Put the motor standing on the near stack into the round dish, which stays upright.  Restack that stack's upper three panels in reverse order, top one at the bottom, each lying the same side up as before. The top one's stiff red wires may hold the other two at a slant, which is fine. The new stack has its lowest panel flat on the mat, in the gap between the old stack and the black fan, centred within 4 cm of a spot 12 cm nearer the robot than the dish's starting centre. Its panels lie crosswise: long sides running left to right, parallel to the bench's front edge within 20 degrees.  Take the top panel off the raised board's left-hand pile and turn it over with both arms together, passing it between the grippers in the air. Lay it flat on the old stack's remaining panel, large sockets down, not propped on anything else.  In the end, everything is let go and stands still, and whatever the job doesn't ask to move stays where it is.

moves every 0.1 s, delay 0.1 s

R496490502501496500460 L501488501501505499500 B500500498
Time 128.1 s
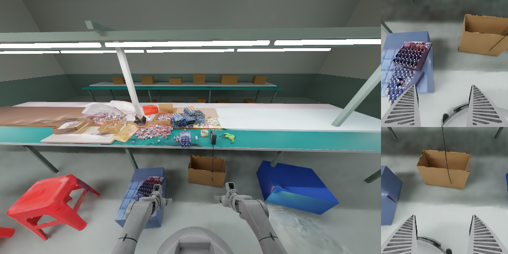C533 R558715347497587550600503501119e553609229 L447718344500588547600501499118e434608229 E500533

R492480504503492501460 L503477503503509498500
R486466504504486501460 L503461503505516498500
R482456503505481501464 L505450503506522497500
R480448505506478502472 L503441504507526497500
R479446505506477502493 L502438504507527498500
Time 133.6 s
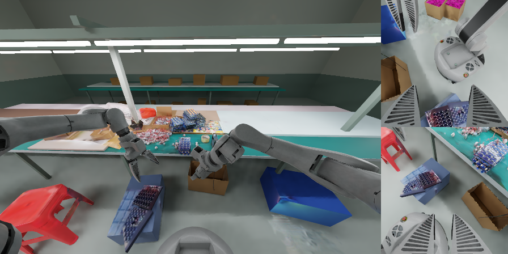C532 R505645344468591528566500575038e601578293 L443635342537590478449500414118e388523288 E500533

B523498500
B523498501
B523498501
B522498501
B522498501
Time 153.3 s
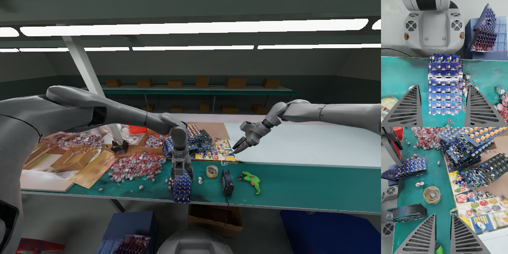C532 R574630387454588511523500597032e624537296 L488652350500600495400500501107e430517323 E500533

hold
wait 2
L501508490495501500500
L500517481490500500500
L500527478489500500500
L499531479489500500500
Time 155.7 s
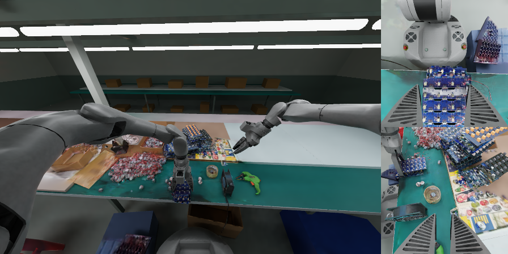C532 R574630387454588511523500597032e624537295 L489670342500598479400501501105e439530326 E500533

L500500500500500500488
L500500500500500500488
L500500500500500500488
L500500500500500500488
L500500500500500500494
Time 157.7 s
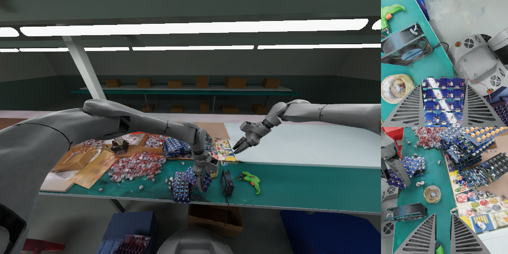C532 R574630387454588511523500597032e624537295 L527656346520598492457501410095e443528326 E500533

L528505498499473501500
L524506496499476501500
L520505496499480501500
L516506494498483501500
L512505494498488501500
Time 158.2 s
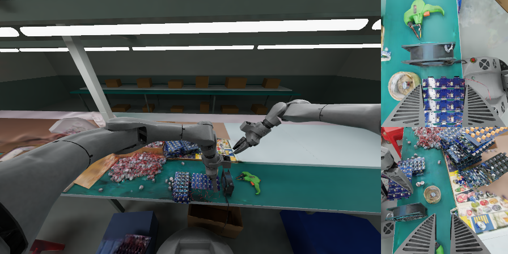C532 R574630387454588511523500597032e624537295 L540656348522598501497502400095e451539326 E500533

L508505493498491501500e511507498
L504502495499495500500e507499500
L501499501
hold
hold
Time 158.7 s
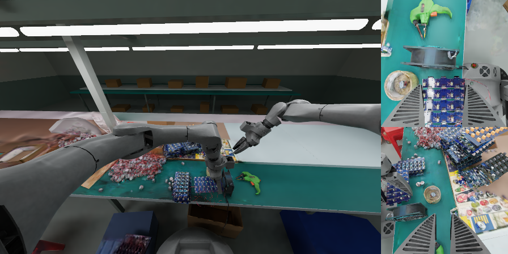C532 R574630387454588511523500597032e624537295 L541658346521598501504500400095e454543325 E500533

hold
L503512500
L506524500
L509533499
L511537497e522509496
L509533497e520506496
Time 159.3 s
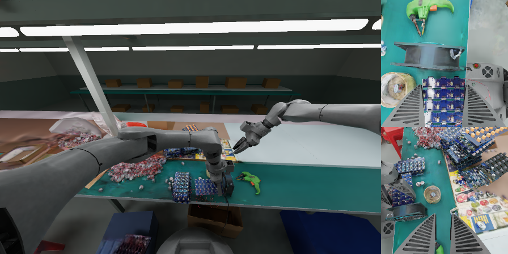C532 R574630387454588511523500597032e624537295 L543670345520598501504500400095e458546324 E500533

L509522502
L506516501
L503514498
L502507498
L501503499
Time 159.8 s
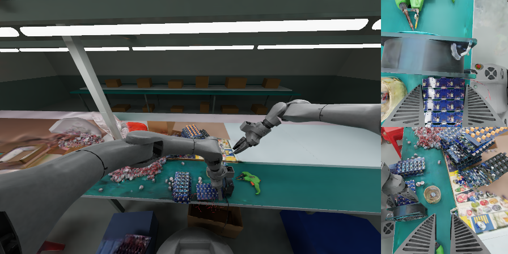C532 R574630387454588511523500597032e624537295 L545678346521598501505500400095e463549323 E500533

hold
hold
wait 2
L501500499499500501514
L500500500499500501514
L500499501500501500510
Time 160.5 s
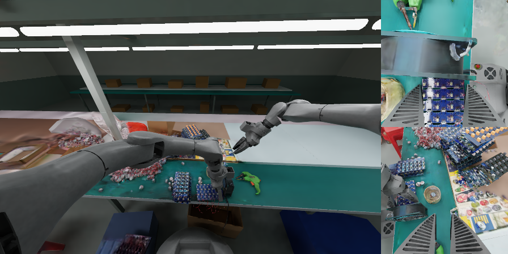C532 R574630387454588511523500597032e624537295 L546678345521598500505499400105e464549323 E500533

hold
hold
hold
L500488500
L500477501
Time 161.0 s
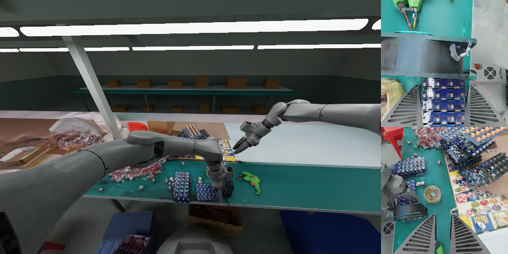C532 R574630387454588511523500597032e624537295 L546677346521598500504500400106e463546324 E500533

L493461501501505501500
L485451502501510501500
L471462504502521502500
L460478507503530502500
L460484509504533502500
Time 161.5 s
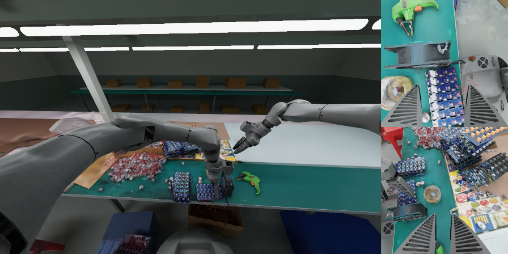C532 R574630387454588511523500597032e624537295 L535662345517598496476500403106e456532326 E500533

L461486508503533501500
L462489506503533501500
L461490505503533502500
L461491503502534502500
L460491503502534502500
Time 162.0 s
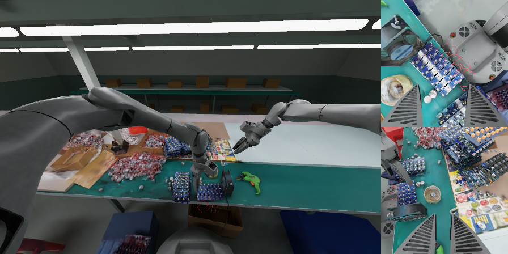C532 R574630387454588511523500597032e624537295 L515659347510599493425503433106e447518326 E500533

L461492503502533502500
L462492502502532502500e480490496
L465494502501528502500e481493497
L467496500501525501500
L473496501501520501500
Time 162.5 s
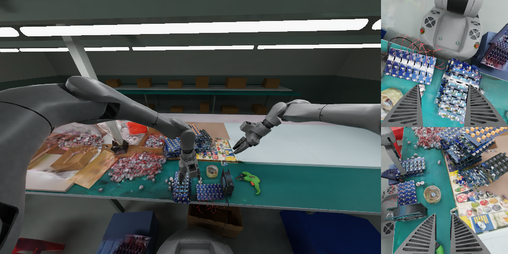C532 R574630387454588511523500597032e624537295 L496656348502600494402501481106e440512325 E500533

L479495500501517501500
L485497501501512501500
L489498500500509500500
L495499500500505500500
L498499500
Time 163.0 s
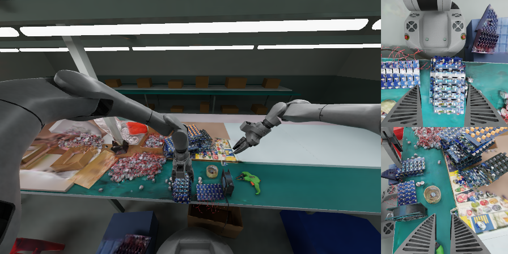C532 R574630387454588511523500597032e624537295 L489655348500600495400500501106e437510324 E500533

hold
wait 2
L496506493496500500500
L492512487493501500500
L490520479490502500500
L489524475488502500500
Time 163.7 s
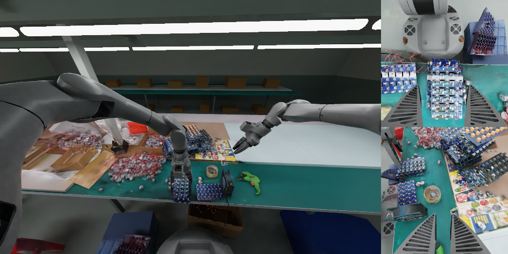C532 R574630387454588511523500597032e624537295 L486660343499599485400500503106e439515325 E500533

L493525481491501500500
L497524488495500500500
L499521493
L499520496
L500517497
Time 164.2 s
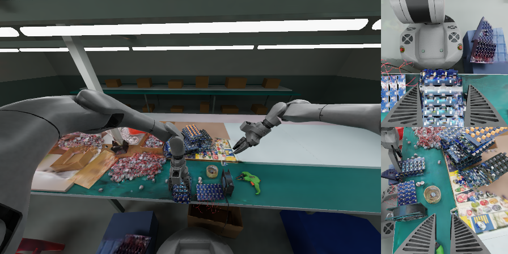C532 R574630387454588511523500597032e624537295 L484669340499598480400500503106e441522326 E500533

L501514497
L501508497
L500504498
hold
hold
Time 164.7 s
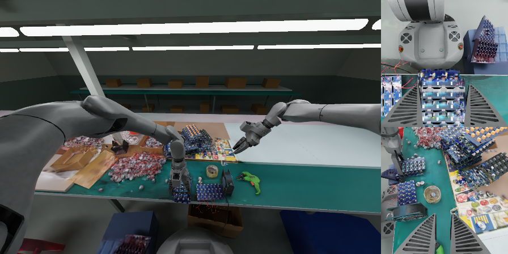C532 R574630387454588511523500597032e624537295 L484673340499598479400500504106e442526327 E500533

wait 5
L500500500500500500494
L500500500500500500494
L500500500500500500488
L500500500500500500488
L500500500500500500488
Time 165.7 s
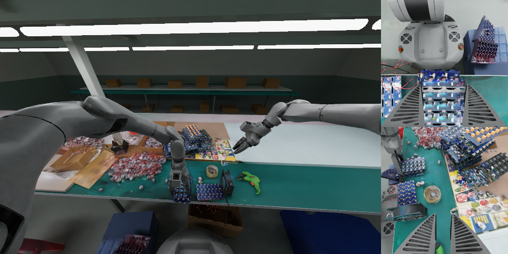C532 R574630387454588511523500597032e624537295 L484673339499598479400500504096e442526327 E500533

L500500500500500500494
L500500500500500500494
L500488500500500500494
L500477500500500500504
L512468503499490501500
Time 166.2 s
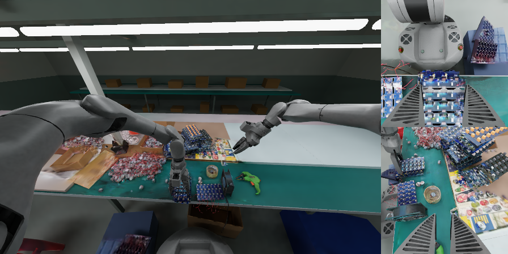C532 R574630387454588511523500597032e624537295 L484669339499598479400500504096e442524326 E500533

L524466505499481502500
L534479508499473503500
L539492507498469504500
L540500505497467504500
L539502504497467505500
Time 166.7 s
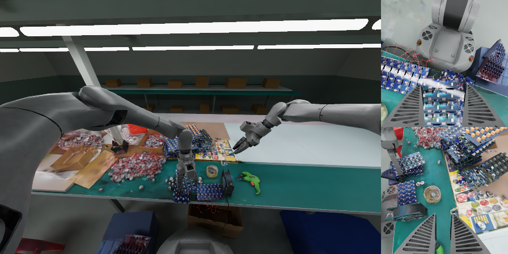C532 R574630387454588511523500597032e624537295 L501660341506597475409495459096e445520326 E500533

L538503504497467505500
L539503504497468505500
L539503503497467505500
L539502503497467504500
L537503502497468504500e518517499
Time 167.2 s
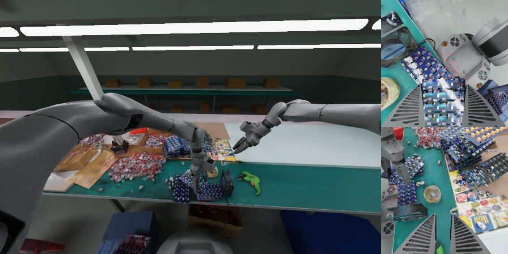C532 R574630387454588511523500597032e624537295 L521661344514596475447486416096e455525327 E500533

L536503502496468505500
L531505499496471505500
L529504500497475504500
L523503499497480503500
L519502498497483502500
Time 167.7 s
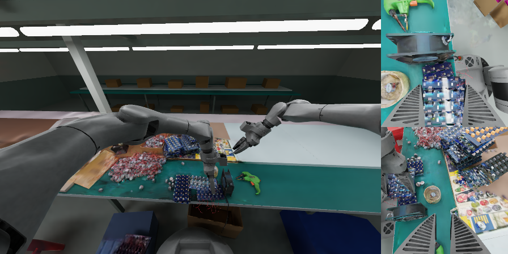C532 R574630387454588511523500597032e624537295 L537662346519596479492480402096e464531326 E500533

L514501498498488502500
L510501497498491502500
L505500497499495501500e503506499
L501500497e498504500
L498501498
